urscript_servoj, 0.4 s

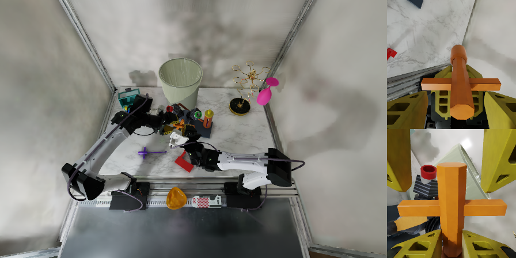R joints 75 78 47 18 55 -47, 241 12 271, 94 30 -13, 27 -49 83, 16. L joints -26 72 73 -48 39 -65, 235 58 296, 18 -81 -56, 26 -51 82, 49. Camera -172 -11 952, 51 -2 -86, 0 -100 2
servoj([1.3018, 1.3596, 0.8170, 0.3181, 0.9554, -0.8142]) # right
rq_move(212) # right
servoj([-0.4595, 1.2555, 1.2813, -0.8334, 0.6808, -1.1309]) # left
rq_move(120) # left

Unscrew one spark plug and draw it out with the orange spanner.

rq_move(255) # right
servoj([-0.4595, 1.2555, 1.2813, -0.8218, 0.6759, -1.1311]) # left
rq_move(119) # left
